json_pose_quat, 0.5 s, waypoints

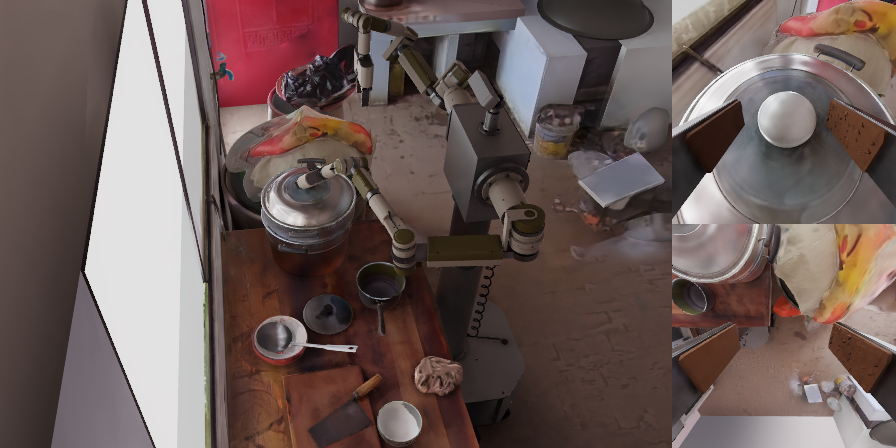R 307 -477 560, 0 0 -100, 1 -100 0, 84. L 550 -238 380, 30 -65 -70, -91 -42 0, 76. Camera 735 1571 1932, -11 -71 -70, -99 16 0
{"right": {"position": [0.307, -0.477, 0.560], "rotation": [0.001, -1.000, -0.007, -0.001], "gripper": 0.084}, "left": {"position": [0.550, -0.238, 0.380], "rotation": [0.208, 0.777, -0.498, 0.324], "gripper": 0.076}}

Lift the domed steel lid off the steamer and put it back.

{"left": {"position": [0.551, -0.242, 0.376], "rotation": [0.207, 0.778, -0.498, 0.323], "gripper": 0.007}}
